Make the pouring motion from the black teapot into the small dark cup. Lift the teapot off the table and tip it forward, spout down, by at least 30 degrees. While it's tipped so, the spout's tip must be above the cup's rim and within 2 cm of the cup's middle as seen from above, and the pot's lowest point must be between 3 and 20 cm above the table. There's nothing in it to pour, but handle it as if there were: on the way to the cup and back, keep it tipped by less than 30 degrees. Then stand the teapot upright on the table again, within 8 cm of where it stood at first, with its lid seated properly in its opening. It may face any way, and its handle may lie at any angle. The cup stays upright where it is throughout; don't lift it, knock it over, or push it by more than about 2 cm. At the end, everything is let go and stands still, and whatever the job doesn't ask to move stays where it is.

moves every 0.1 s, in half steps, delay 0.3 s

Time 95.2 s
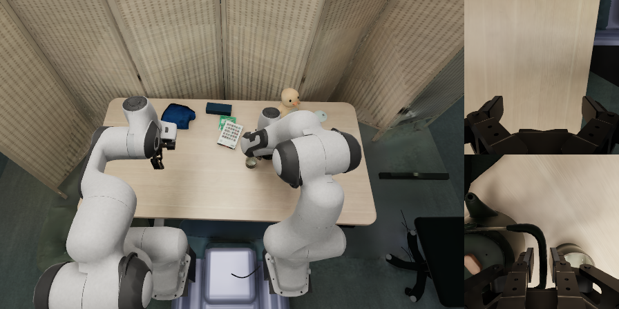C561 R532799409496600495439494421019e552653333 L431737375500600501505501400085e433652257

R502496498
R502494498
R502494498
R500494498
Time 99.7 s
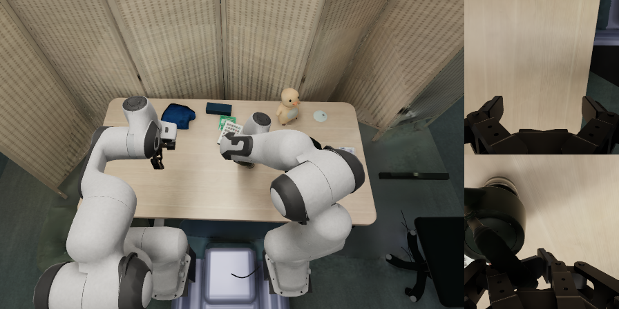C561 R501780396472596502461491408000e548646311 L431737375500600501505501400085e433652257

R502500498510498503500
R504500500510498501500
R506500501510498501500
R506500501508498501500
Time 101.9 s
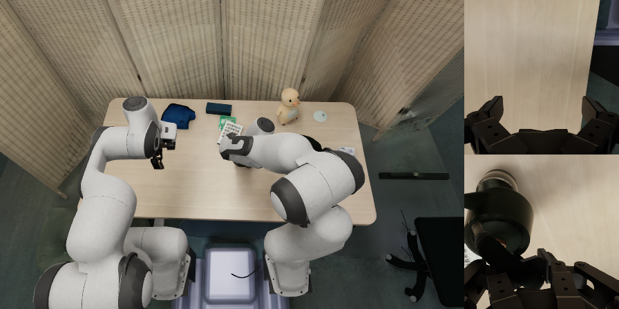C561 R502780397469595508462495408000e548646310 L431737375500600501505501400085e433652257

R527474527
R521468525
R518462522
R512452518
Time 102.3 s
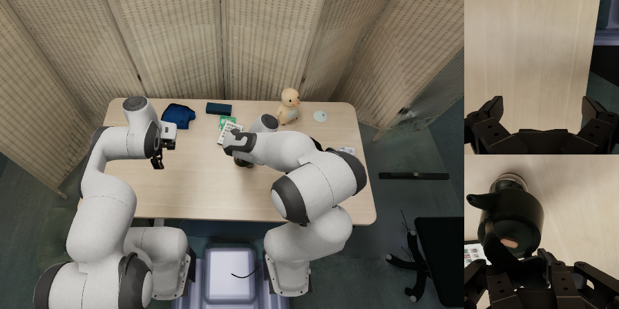C561 R506778400468595508461495408000e549645310 L431737375500600501505501400085e433652257

R508446515
R507454513
R503464510
R503474508
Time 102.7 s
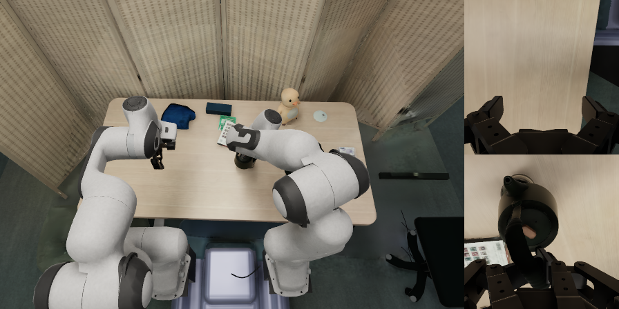C561 R508775402468595507463495407000e549645308 L431737375500600501505501400085e433652257

R503480508
R505484507
R503486508
R499488506
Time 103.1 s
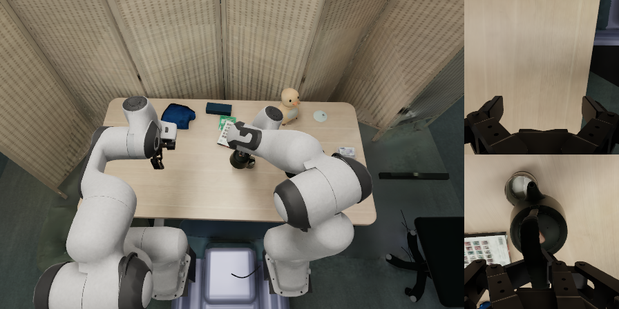C561 R508772403468595507464495407000e550645306 L431737375500600501505501400085e433652257

R498494502
R496498500
R496500498
R496502498
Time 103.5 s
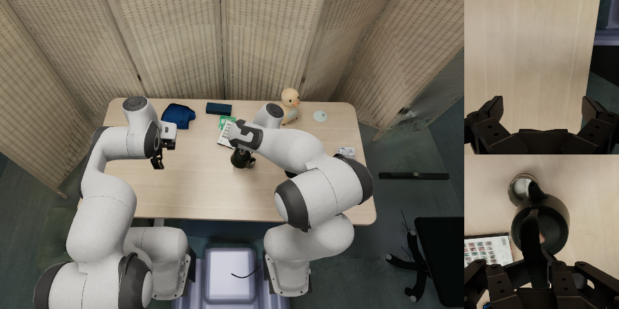C561 R508770404469595507462494408000e550645306 L431737375500600501505501400085e433652257

hold
hold
hold
hold
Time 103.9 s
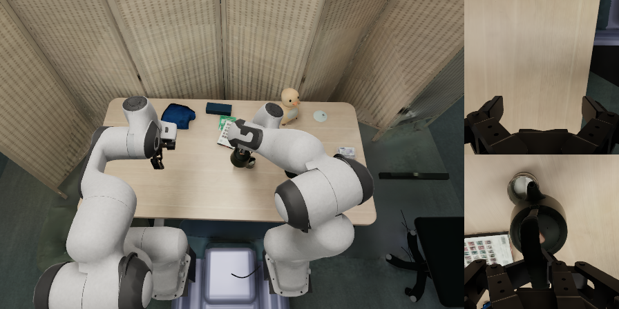C561 R508770403468595506462494408000e550645306 L431737375500600501505501400085e433652257

hold
hold
hold
hold
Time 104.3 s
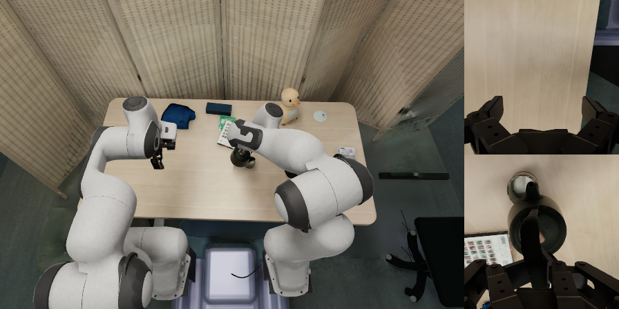C561 R508770404468595506462494408000e550645306 L431737375500600501505501400085e433652257

hold
hold
hold
hold
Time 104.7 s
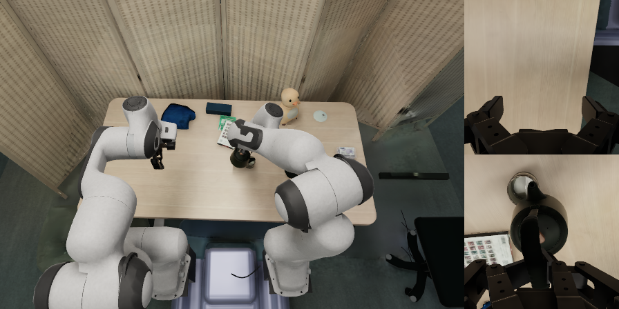C561 R508770404468595507462494408000e550645306 L431737375500600501505501400085e433652257

hold
hold
hold
hold
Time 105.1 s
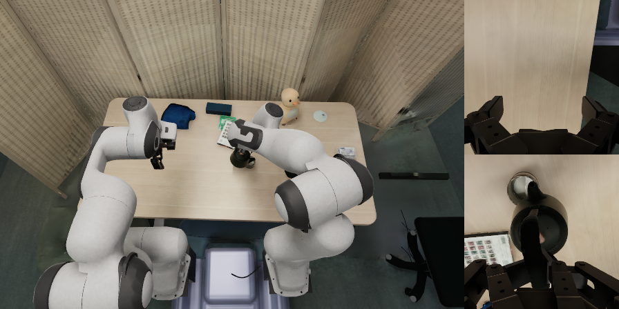C561 R508770403468595506462494408000e550645306 L431737375500600501505501400085e433652257

hold
hold
hold
hold
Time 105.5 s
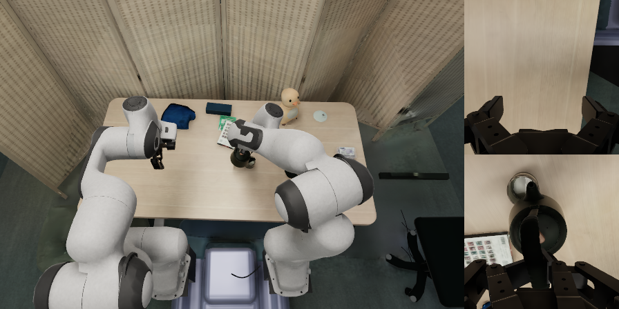C561 R508770403469595506462494408000e550645306 L431737375500600501505501400085e433652257

hold
hold
hold
hold
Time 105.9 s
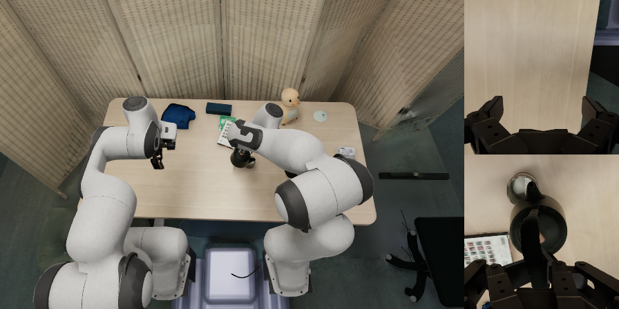C561 R508770403469595506462494408000e550645306 L431737375500600501505501400085e433652257

hold
hold
hold
hold
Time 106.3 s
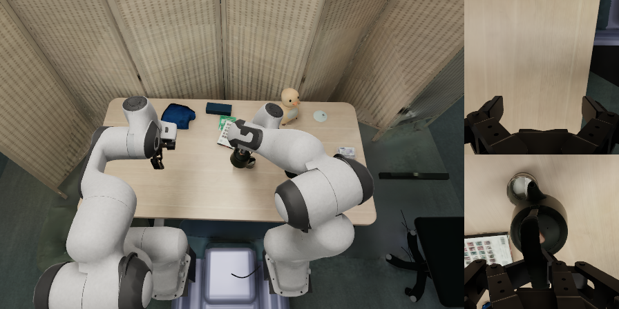C561 R508770403469595506462494408000e550645306 L431737375500600501505501400085e433652257

hold
hold
hold
hold
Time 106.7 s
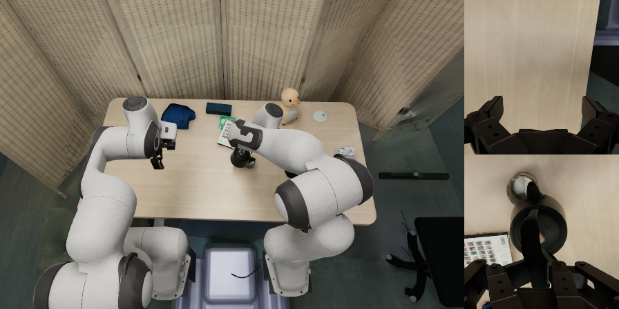C561 R508770403469595506462494408000e550645306 L431737375500600501505501400085e433652257

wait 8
R496500502500498498500
R494500503500498496500
R483500506499498490500
R475500509496498483500
R460500515494500479500
R449500522493502475500
R445504526491502475500
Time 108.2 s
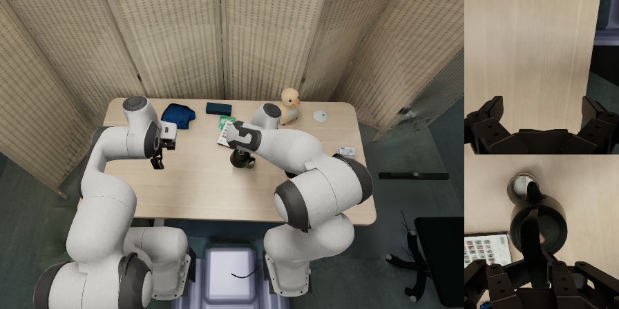C561 R506770403474596506465496406000e549645307 L431737375500600501505501400085e433652257

R443510525489502473500
R449520526489502475500
R453528525489504475500
R463538524490504479500
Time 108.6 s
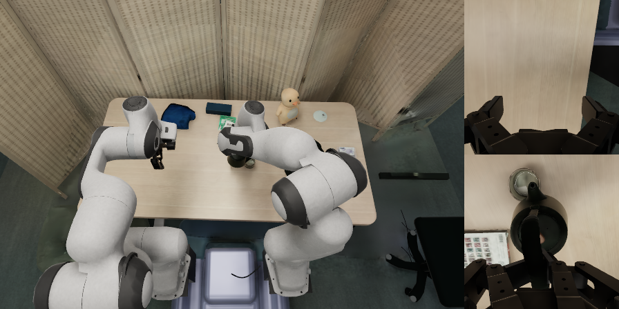C561 R500771404485599505467500406000e548646311 L431737375500600501505501400085e433652257

R471546521490506481500
R482548518491506487500
R490544517493506489500
R496534516495506491500
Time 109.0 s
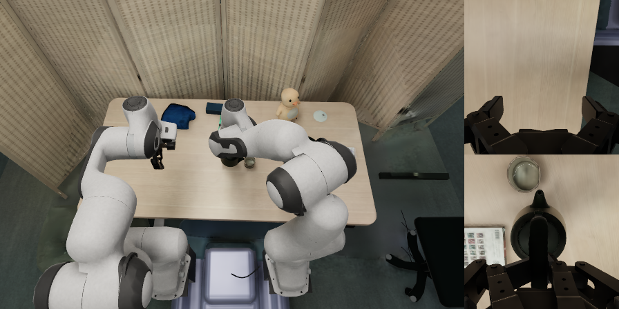C561 R493776406495600503468501405000e545648319 L431737375500600501505501400085e433652257

R500526516497506494500
R502520514499506494500
R502516514498506496500
R504514515500506496500
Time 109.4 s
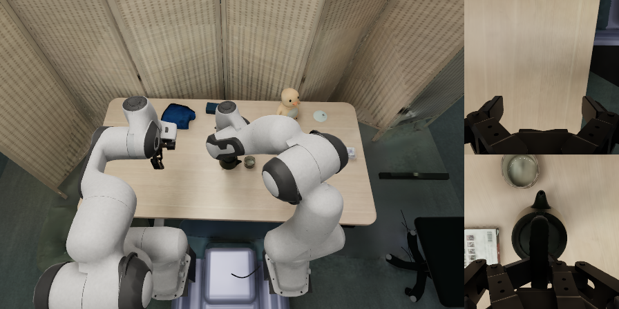C561 R491782406498600500468499405000e544651326 L431737375500600501505501400085e433652257

R504514515500506496500
R504516515500506496500
R504514515500506496500
R506512515500506496500
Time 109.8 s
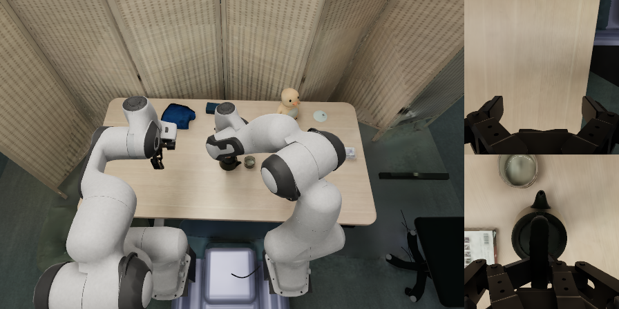C561 R491785406499600499468499405000e543652328 L431737375500600501505501400085e433652257

R509512513500506496500
R509510511500506496500
R509510511498506496500
R509510509498506496500
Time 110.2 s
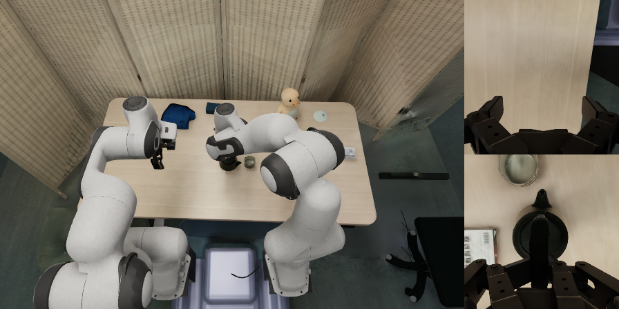C561 R490785407498600500468499405000e543652328 L431737375500600501505501400085e433652257

R509510509498506496500
R507510507
R504510504
R502506500
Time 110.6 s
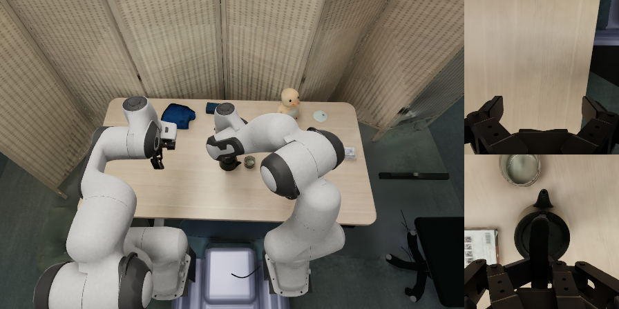C561 R491785408499600500466500406000e543652329 L431737375500600501505501400085e433652257

hold
hold
R502496496
R502496498
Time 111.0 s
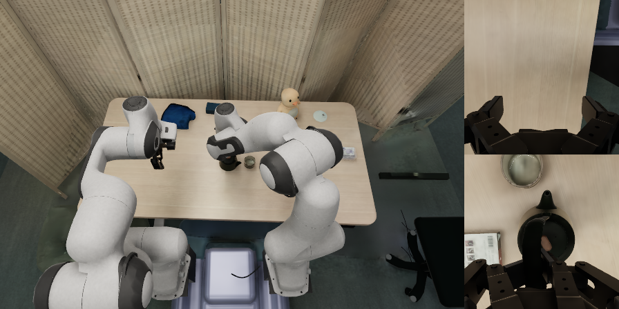C561 R491787409500600500465500406000e543653330 L431737375500600501505501400085e433652257

R502496498
R502496498
hold
hold
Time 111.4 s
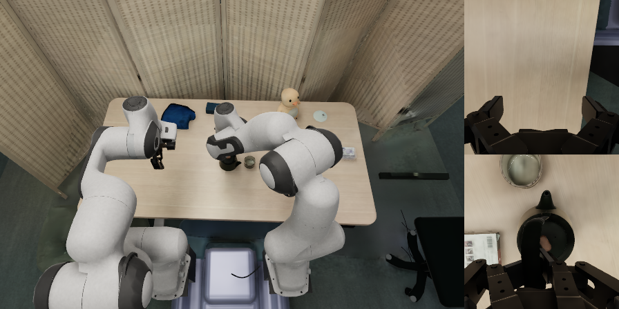C561 R491787409500600499465499406000e543653331 L431737375500600501505501400085e433652257

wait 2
R502498498500498500528
R502498498500498500528
R502498498500498500524
R500498498500498500515
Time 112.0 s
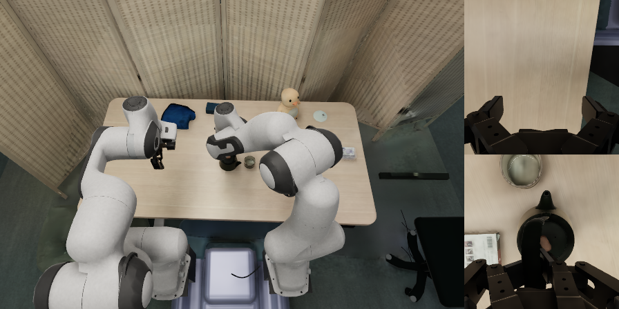C561 R491787409500600499465499406004e543653331 L431737375500600501505501400085e433652257

R500498498500498500505
hold
hold
hold
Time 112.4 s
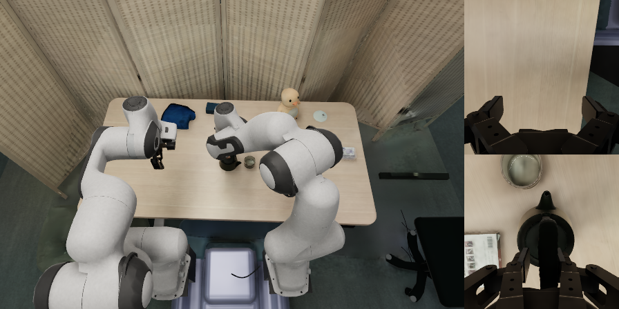C561 R491786409500600499465499406028e543653330 L431737375500600501505501400085e433652257

hold
hold
hold
hold
hold
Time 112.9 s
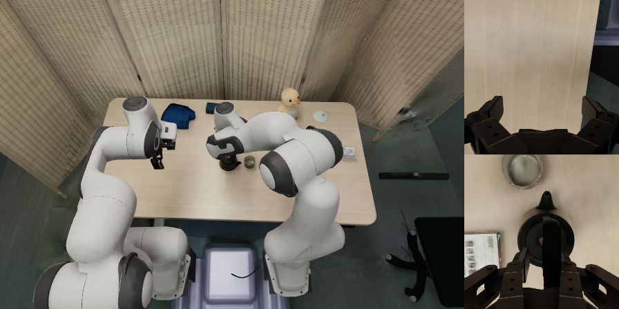C561 R492786409500600499465499406028e543653330 L431737375500600501505501400085e433652257

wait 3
R490494499497502492500
R482484502492504481500
R473478507491506473500
R462474516491508471500
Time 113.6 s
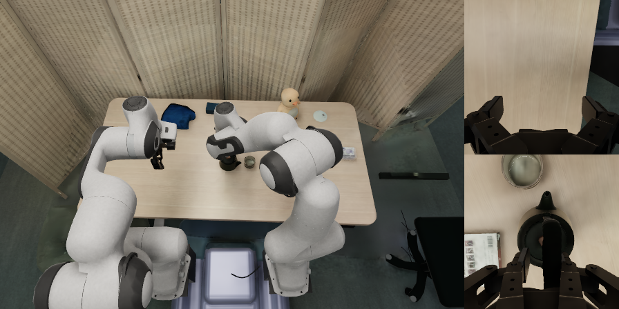C561 R492786408501600498466499406028e542653330 L431737375500600501505501400085e433652257

R467486522494508479500
R477502523497508488500
R489514525499508494500
R497518524498508498500
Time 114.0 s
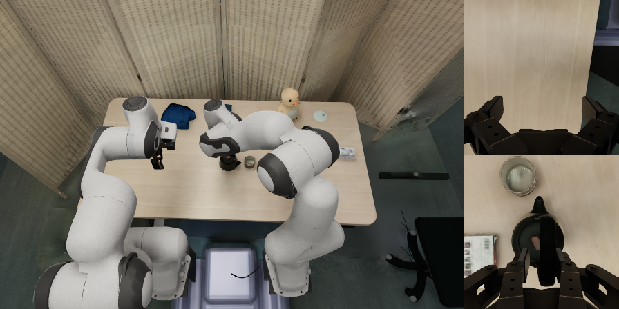C561 R489781406514599494467499406028e540653330 L431737375500600501505501400085e433652257

R497516522500508498500
R496512520500506498500
R494510515
R493508509
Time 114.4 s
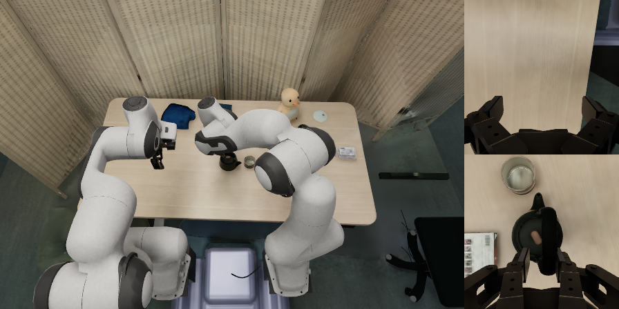C561 R488782407516599493466499406028e539654332 L431737375500600501505501400085e433652257

R493504505
hold
hold
R502496498
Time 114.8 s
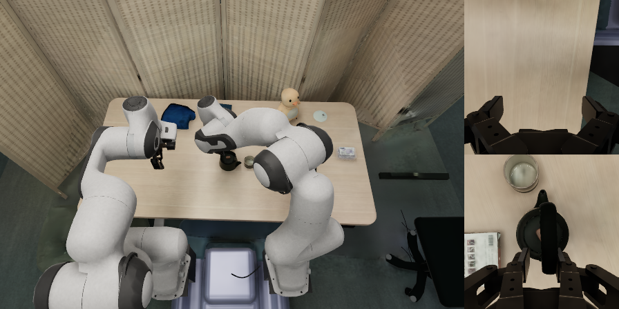C561 R487783409516598493464499407028e538656334 L431737375500600501505501400085e433652257

R504496496
R504496496
R504496496
R504496496
R504496496
R502496496
R502496496
R502498496500500500472
R502498496500500500472
R502500496500500500476
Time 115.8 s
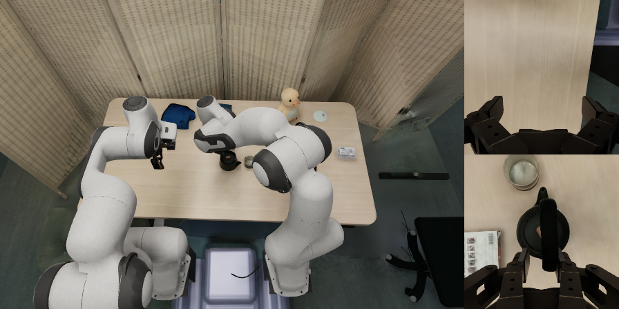C561 R487783409517598493464499407026e538656334 L431737375500600501505501400085e433652257

R502500496500500500486
R502502496500500500490
R502502496500500500490
R502502498500500500490
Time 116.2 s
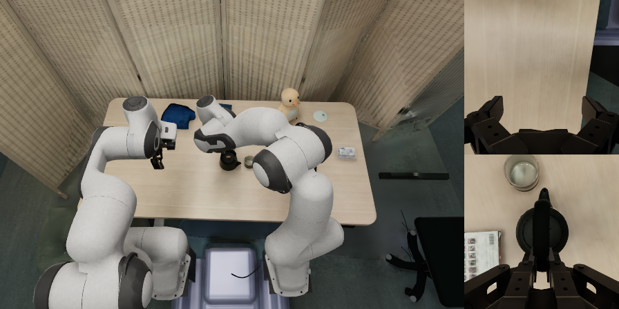C561 R487783409517598493464499407010e538656334 L431737375500600501505501400085e433652257

R500502498
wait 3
R500496500
R500490500
R500478500
R500466500
R504446502501500506490
R508430503503500508490
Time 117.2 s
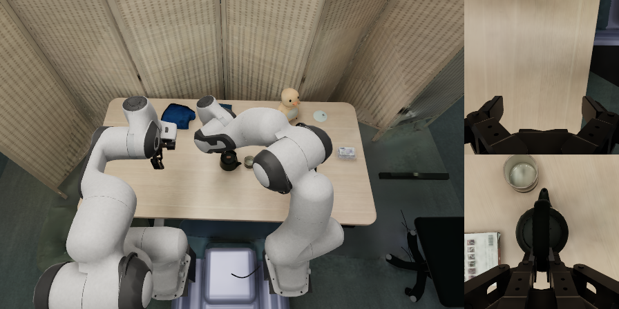C561 R487783409517598493464499407010e538655333 L431737375500600501505501400085e433652257

R520418502506500517490
R532412500505498523490
R542418501509498529490
R550426502512498534490
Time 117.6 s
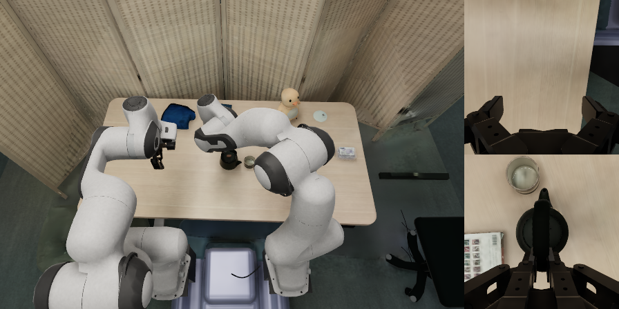C561 R488777409515599494463500407010e540653330 L431737375500600501505501400085e433652257

R542444503513498530490
R532460500511496523490
R518470500510496519490
R508476501510496519490
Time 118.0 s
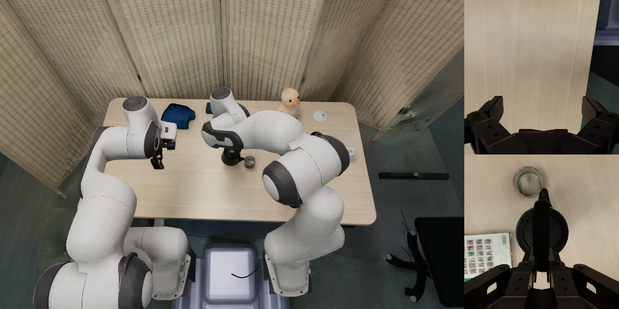C561 R495768410502600497462498408010e545649321 L431737375500600501505501400085e433652257

R502478504508496515490
R499480508507496511490
R495480511505498509490
R492480513505498509490
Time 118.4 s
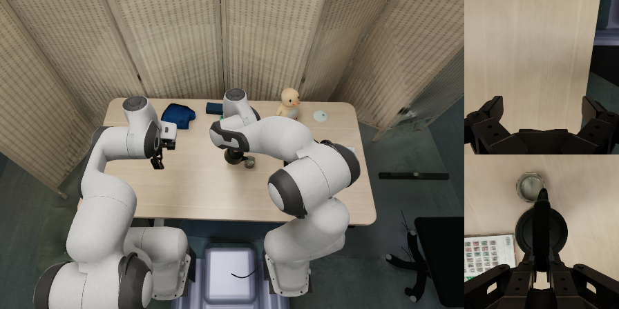C561 R499767408496600500462499407010e547647315 L431737375500600501505501400085e433652257

R490482515505498509490
R490482515505496507490
R493484511503498506490
R495488507
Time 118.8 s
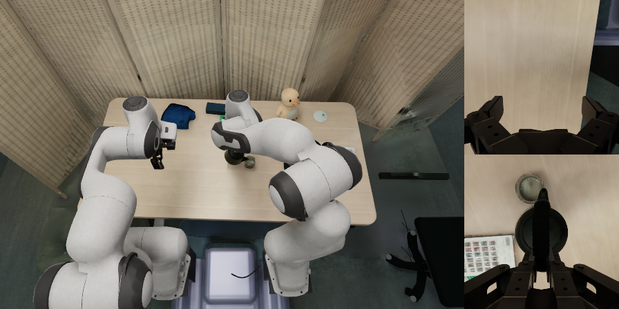C561 R499766408494600501462499407010e547646313 L431737375500600501505501400085e433652257

R495492505
R498498504
hold
R496502502
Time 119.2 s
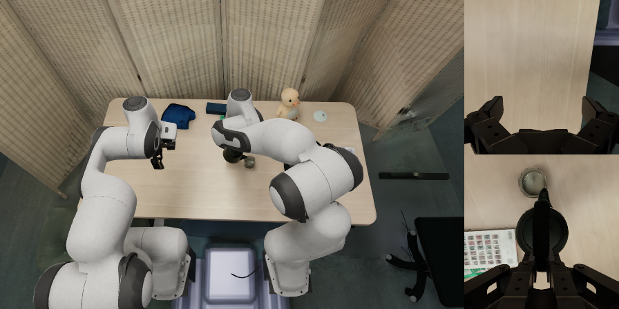C561 R499764409492600503463499407010e548646312 L431737375500600501505501400085e433652257

R496502502
R496502502
R498502502
R498502502
R498502502
